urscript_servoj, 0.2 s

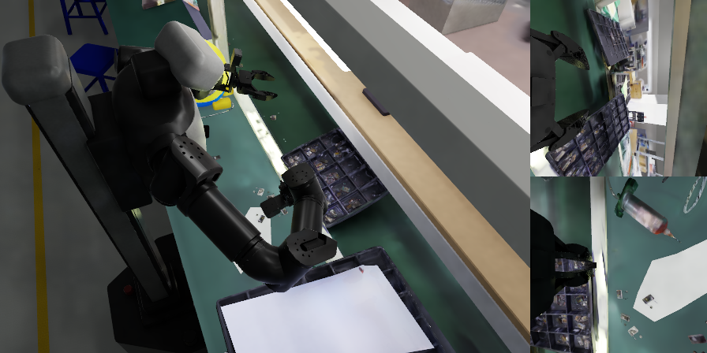R joints -62 -61 85 -118 51 -25 63, 389 -185 87, 29 7 -96, -3 100 6, 15. L joints 14 8 27 -130 6 37 -38, 485 329 226, 92 -28 -26, -29 -96 -2, 92. Camera -16 -780 1175, 23 58 -78, 93 -37 0
servoj([-1.0871, -1.0613, 1.4852, -2.0608, 0.8892, -0.4368, 1.1050]) # right
rq_move(213) # right
servoj([0.2514, 0.1434, 0.4650, -2.2662, 0.1011, 0.6474, -0.6646]) # left
rq_move(0) # left

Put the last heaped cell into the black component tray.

servoj([-1.0294, -1.0208, 1.4301, -2.0328, 0.8312, -0.1768, 1.1029]) # right
rq_move(255) # right
